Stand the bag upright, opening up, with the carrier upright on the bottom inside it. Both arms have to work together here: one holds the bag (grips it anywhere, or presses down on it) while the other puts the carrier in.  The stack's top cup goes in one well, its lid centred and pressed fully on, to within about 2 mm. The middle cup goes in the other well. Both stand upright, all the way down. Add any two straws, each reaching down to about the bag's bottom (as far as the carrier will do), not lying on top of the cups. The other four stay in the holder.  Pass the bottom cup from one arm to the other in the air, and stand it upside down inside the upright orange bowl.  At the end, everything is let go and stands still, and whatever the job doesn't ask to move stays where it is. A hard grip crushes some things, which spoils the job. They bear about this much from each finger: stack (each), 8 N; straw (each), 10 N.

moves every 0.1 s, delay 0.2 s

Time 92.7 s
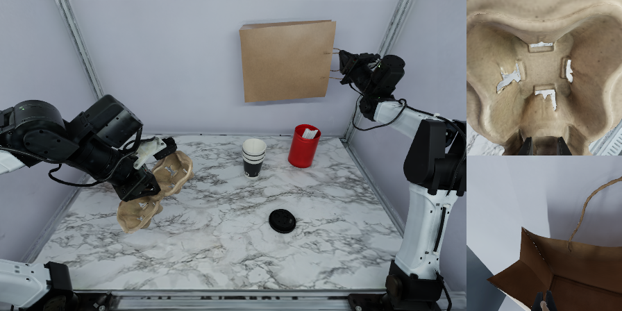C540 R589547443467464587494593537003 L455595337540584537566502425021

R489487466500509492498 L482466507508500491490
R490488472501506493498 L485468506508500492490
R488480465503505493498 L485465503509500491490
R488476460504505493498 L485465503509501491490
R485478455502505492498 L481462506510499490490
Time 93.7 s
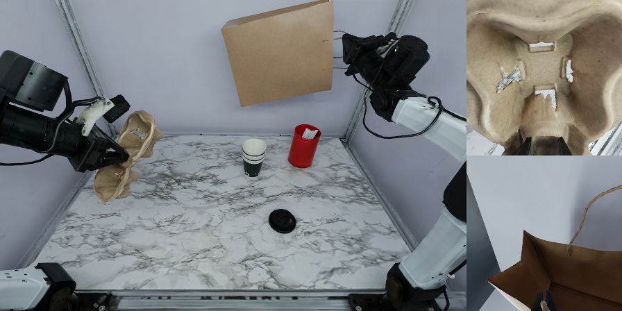C540 R578534420470465589510591539003 L442577342550571550570501429021

R487488465501504494498 L489467500509503491490
R487489464501504493498 L489466499509504491490
R484494460500504492498 L485459501511503490490
R488495468500504493498 L489466500510503492490
R488495468501504492498 L496473497508505493490
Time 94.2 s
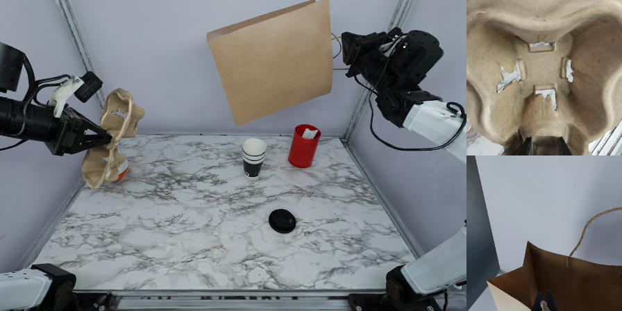C540 R570531406468468589517591539003 L434566345554561558574499433021

R486498469500505491498 L499480497506505494490
R479503466499504490498 L497478499506504494490
R484503474499503491498 L497480500506503496490
R485502473501504490498 L501484498506504497490
R484504474501505489498 L503490496505504498490
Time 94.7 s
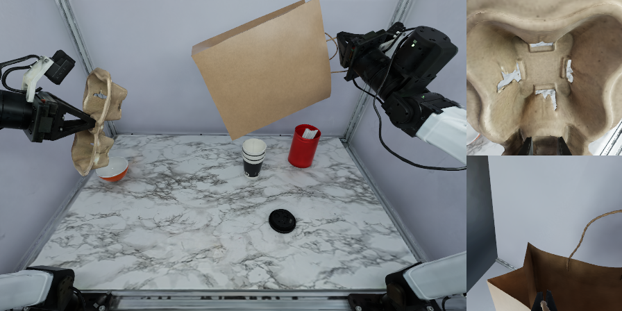C540 R561528393465470589524589540003 L431559346557554562574498433021

R476508469500505487498 L502492496504503498490
R481506475500503490498 L501492497504502499490
R485505477501505489498 L501493497504502499490
R485507478502506488498 L501493497503501499490
R476510473501505486498 L501494498503501499490
